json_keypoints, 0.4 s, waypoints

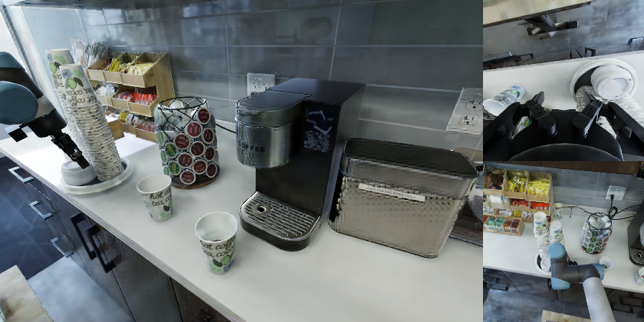R 380 203 138, 24 -12 -96, 12 99 -10, 85. Camera 169 -544 457, 71 52 -48, 58 -81 -3
{"arm": {"points": [351.0, 217.6, 253.7, 374.2, 151.1, 143.4, 386.4, 254.6, 133.2]}}

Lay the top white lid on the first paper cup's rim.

{"arm": {"points": [363.4, 338.5, 244.6, 381.5, 282.8, 127.5, 398.7, 386.2, 127.8]}}
